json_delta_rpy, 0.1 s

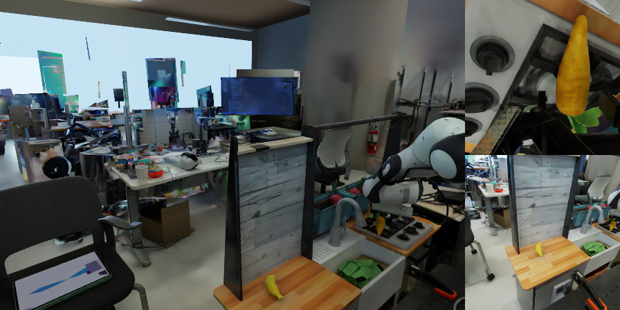R 638 -526 72, 24 -32 -92, 86 51 4, 57. Camera 115 603 636, 81 -53 -25, -54 -84 0

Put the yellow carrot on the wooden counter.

{"arm": {"position": {"x": 0.5, "y": -0.4, "z": -2.6}}}
